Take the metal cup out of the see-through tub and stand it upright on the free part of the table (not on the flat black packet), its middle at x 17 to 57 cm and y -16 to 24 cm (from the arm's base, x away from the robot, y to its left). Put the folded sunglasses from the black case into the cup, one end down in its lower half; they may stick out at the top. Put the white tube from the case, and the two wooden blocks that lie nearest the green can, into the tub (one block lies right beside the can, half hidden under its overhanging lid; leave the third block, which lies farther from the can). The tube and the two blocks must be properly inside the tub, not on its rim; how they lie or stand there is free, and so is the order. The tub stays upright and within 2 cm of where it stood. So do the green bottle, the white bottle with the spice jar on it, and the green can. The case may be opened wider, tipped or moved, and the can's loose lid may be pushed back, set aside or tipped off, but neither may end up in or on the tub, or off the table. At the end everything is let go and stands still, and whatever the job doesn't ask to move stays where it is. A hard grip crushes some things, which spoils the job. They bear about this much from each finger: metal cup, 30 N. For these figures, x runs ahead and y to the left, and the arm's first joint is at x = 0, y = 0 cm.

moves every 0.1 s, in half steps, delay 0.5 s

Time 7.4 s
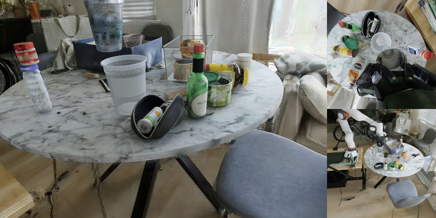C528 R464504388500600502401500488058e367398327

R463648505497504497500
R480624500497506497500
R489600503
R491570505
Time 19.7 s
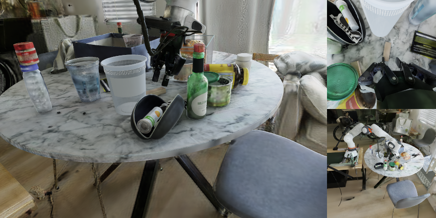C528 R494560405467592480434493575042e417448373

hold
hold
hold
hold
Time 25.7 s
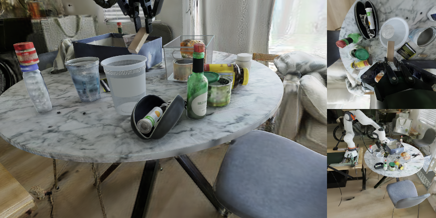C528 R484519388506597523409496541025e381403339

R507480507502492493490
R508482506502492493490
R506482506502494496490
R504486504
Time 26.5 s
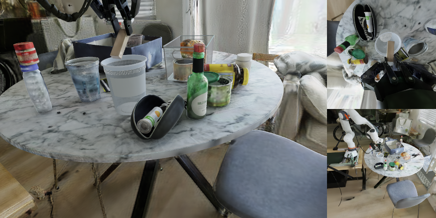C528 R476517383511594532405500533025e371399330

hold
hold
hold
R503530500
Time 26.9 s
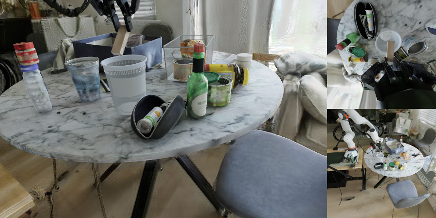C528 R477515383512594532405501531025e370399329

R506560500
R507594499
R510620496
R509628495
R507626496494500497490
R504602496494500497490
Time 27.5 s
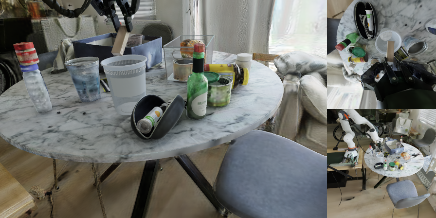C528 R477516383511594533405500531025e371399330

R502578496496500496490
R507546496496500496490
R510522496497500494490
R513506496497500494514
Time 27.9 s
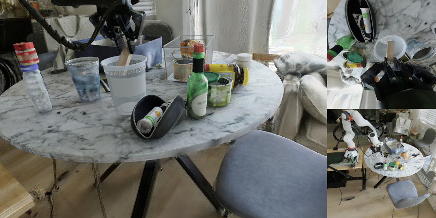C528 R477531383509593534405498531025e378401336

R514500498497502494506
R511500497496502496506
R511502497
R507504499
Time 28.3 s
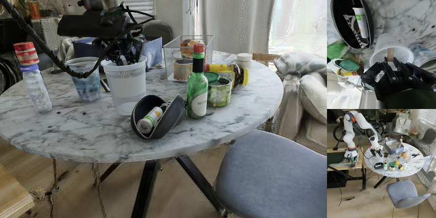C528 R475543383509594533405498531025e385404342

R504504499
R503504500
R500504500
hold
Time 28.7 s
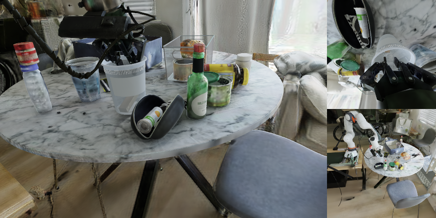C528 R476542383510594533405499531030e385405343

hold
hold
hold
hold
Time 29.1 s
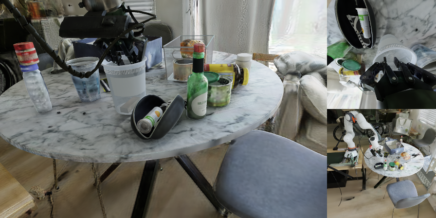C528 R477543383511594533405500531030e385405343

hold
R497476497496492498500
R494450494490484498500
R501418499480470497500
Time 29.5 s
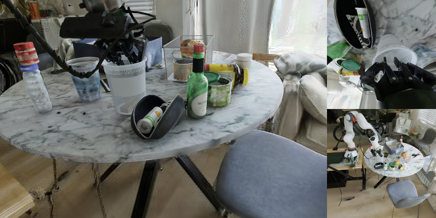C528 R477543383511594532405501531030e386405343

R506392506476460495500
R526396516472452496469
R549412522469450496469
R563448523472456499473
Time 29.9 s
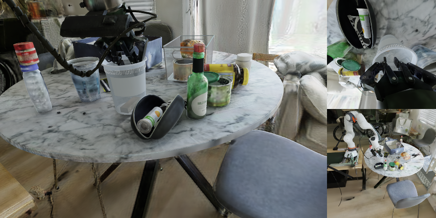C528 R477543382511595530404502529030e385405343

R569478523473462501482
R584520527467456501491
R600548532460446499500
R604586539453436497500
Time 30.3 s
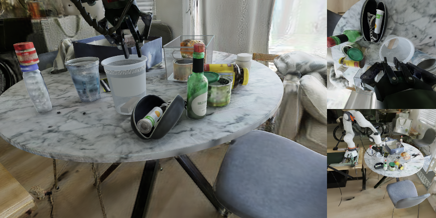C528 R482530384511598518401509508023e382403340

R604616542448430497500
R587636542449430499500
R573644536452434499500
R556620527463446499500
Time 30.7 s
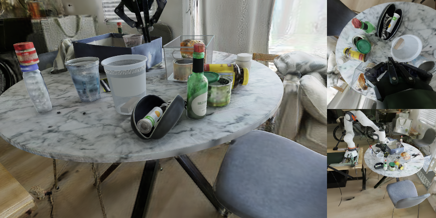C528 R492524387512599505402513486000e386406345

R545594521472458499500
R532552511483472500500
R524520505492484500500
R516500499497490503500
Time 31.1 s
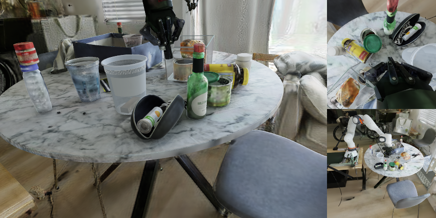C528 R505539393518597485412509452000e398417359

R511492495500494503500
R506492492498494504500
R502496490498496504500
R500498492
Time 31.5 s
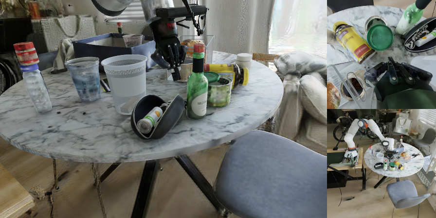C528 R510554397523594475423502436000e405429369

R497500494
R496500496
R494500500
R494500503
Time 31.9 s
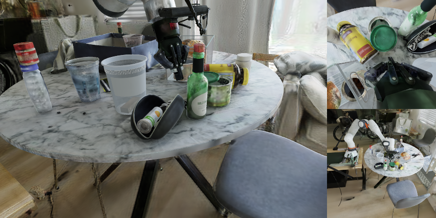C528 R512554397524594475425502434000e406430369

R496500504
R496500504
R496500504
R496502504
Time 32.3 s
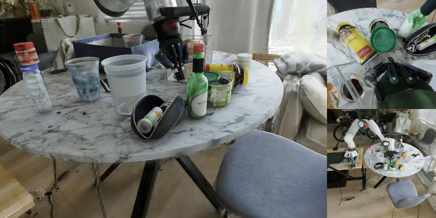C528 R512554396524594474426500433000e406430369

R497500503
hold
hold
hold
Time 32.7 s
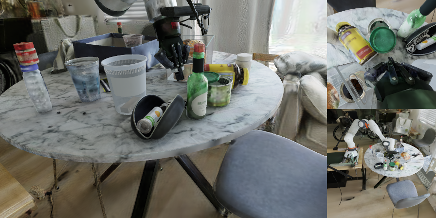C528 R512554396523594474426500433000e406430369

hold
R510500493
R523500486
R532500481
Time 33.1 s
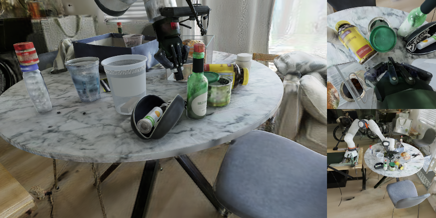C528 R511554396523594474426500433000e406430369

R540502478
R542504480
R543508481
R541510485
R540512487
R530512494
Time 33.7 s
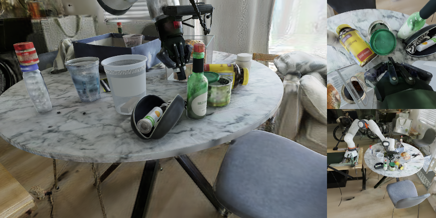C528 R514553394523594475425500434000e407430368

R520512498
R511510503
R507510504
R506508506
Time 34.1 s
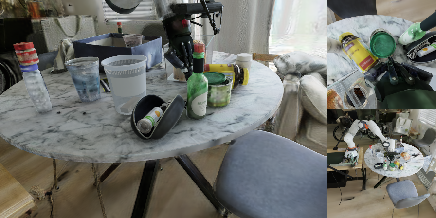C528 R519552390522594475425500434000e410431366

R506508503
R506508503
R504506502
R503504500
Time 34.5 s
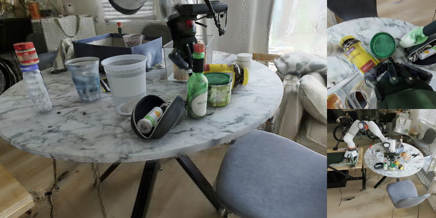C528 R522553389523594475425500434000e411433366

hold
hold
hold
hold
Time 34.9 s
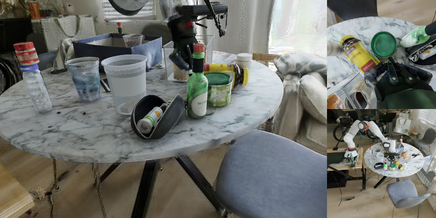C528 R522554390523594475425500433000e412434366

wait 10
R476504492496488493500
R455508485490476487500
R459514483484458477500
R466516485479446473500
R489514483482450473500
R510514479486460477500
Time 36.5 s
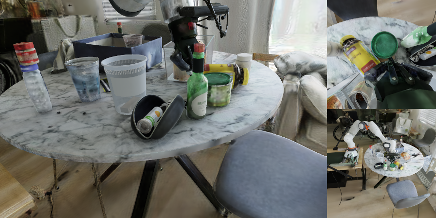C528 R522554390523594475426500433000e411434367

R512508483495476486500
R510506490499486490500
R504504502500492494500
R498504507502494496500
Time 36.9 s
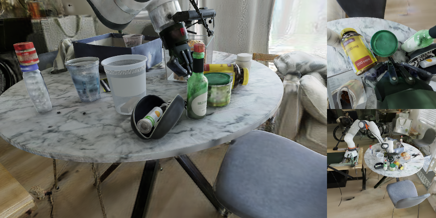C528 R521557388537589472441500419000e408432369

R496504510502496496500
R496504510
R496506507
R496504504
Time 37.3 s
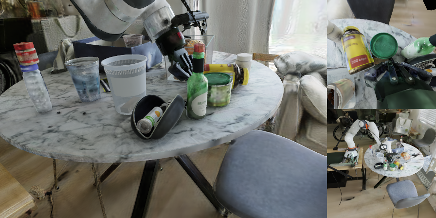C528 R523557384546585473451499413000e407432371

hold
hold
hold
hold
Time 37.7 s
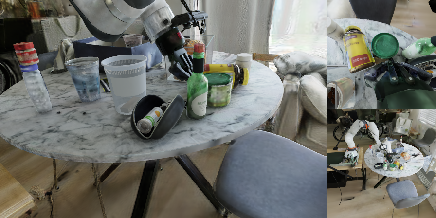C528 R523557385548584474453499412000e407432371

hold
hold
R503510500
R503518500
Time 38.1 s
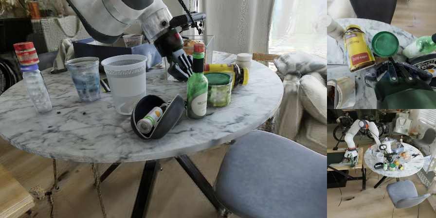C528 R522558386548584475453500412000e406433372

R503526500
R504532502
R507524502
R508514503
R508508503
R508508503
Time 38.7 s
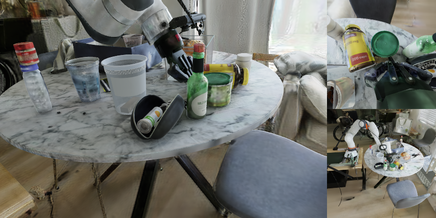C528 R522559385548584475453500412000e407433372

R508508503
R508508503
R508508503
R507508502
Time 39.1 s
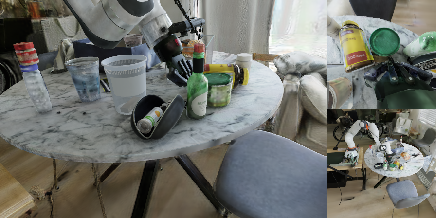C528 R522561385548584475453500412000e407434373

R504508502
R503508500
R501508499
R499508499
R499508499
R499508499
R482508495501498504500
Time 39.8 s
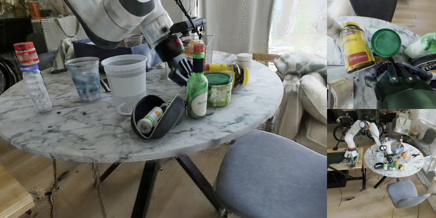C528 R523561386549584475453501412000e407435373

R465510492503496506500
R449510490505490511500
R435510490509486519500
R420512491513472534500
R407514492516460548500
R395514495518452560500
R388516496515448565500
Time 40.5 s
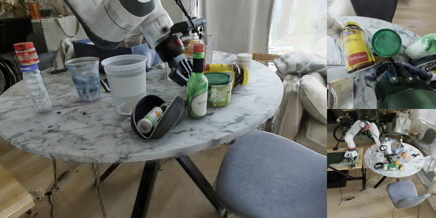C528 R523561386549583475454501411000e408435372

R383516501509446558500
R382516507505444545500
R385514513499446531500
R387514511498450521500
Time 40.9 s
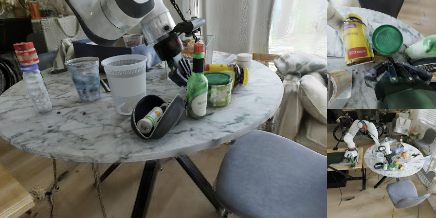C528 R520562386542589486466501406000e411431363

R399514507498464518500
R416514502498478516500
R432514496498486513500
R441512493498490513500
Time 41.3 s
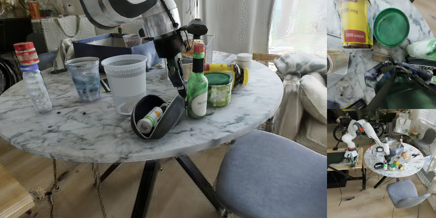C528 R512562386524597499490502400000e416427347

R445512492498492513500
R446512493500492511500
R446512493500494511500
R446512493500494511500
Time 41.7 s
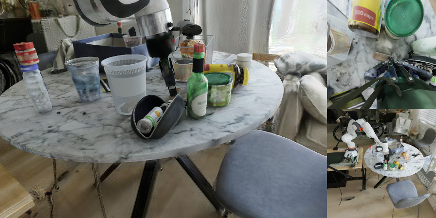C528 R506562388521598502505501400000e415425344

R462506495500494511500
R477500497500494511500
R491484503498504510500
R507468510498514507500
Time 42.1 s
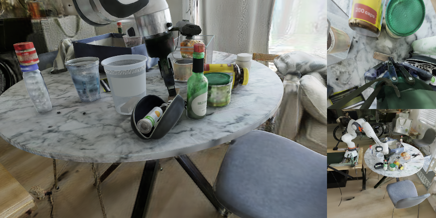C528 R505562388520598502506501400000e415424344

R522444523499540501500
R534424536499564496500
R527428537499584493540
R515438533499596490540
R501454521497602489539
R493464510497604489530
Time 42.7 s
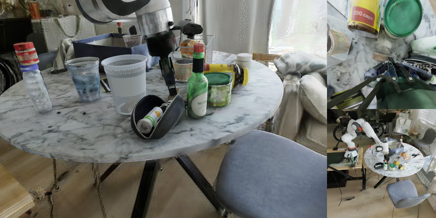C528 R507561388519598501501501400000e414424345

R490474504496606487521
R491482503498606486512
R491492508498608486500
R491500514498608486500
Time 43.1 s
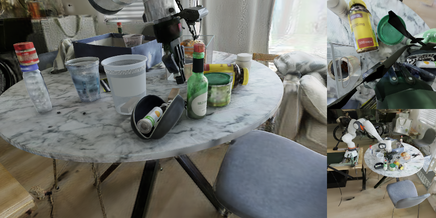C528 R512554393524597493460503408016e412425351

R488512525499604487500
R486522535499600487500
R485530542499582490500
R485536545499564493500
